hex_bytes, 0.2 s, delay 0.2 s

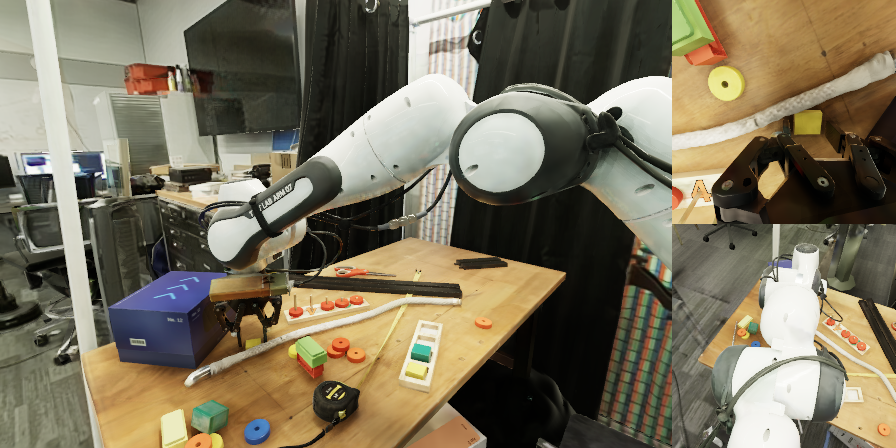R -191 411 629, 0 100 0, -98 0 -22, 45. Camera 426, -1 24 97, 100 3 0

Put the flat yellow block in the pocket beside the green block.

80080080080080080074E
